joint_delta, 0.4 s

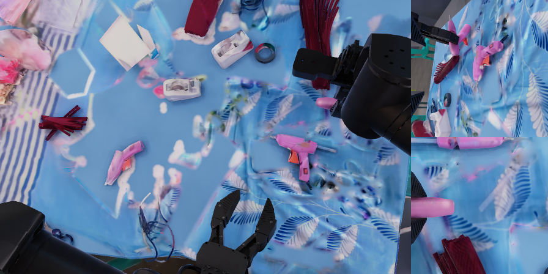R joints -76 -19 84 -62 -13 59 64, 583 -113 60, 2 8 -100, 96 -28 0, 25. L joints -113 43 -146 -158 -85 34 -82, 340 71 212, 79 -27 -55, 25 96 -11, 55. Camera 310 2 852, 23 25 -94, 5 -97 -24

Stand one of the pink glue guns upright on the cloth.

R506501498506501496495489 L500500500500500500500501
